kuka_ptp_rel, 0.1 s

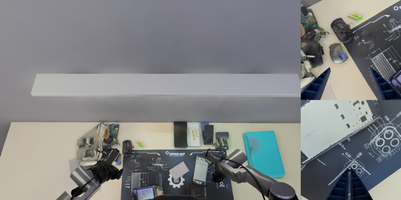R joints -53 -64 78 -84 105 -54 82, 340 -316 12, -1 1 -100, 72 -69 -2, 3. L joints -5 61 -23 -122 -134 -53 -102, 359 236 114, 47 -27 -84, -49 -87 0, 74. Camera 63 22 1362, 48 3 -87, 3 -100 -2

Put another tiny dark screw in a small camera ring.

R: PTP_REL {A1 -0.19, A2 -0.45, A3 -0.10, A4 -0.67, A5 -0.08, A6 -0.27, A7 0.23}
R: GRIP(8.0)
L: GRIP(75.7)
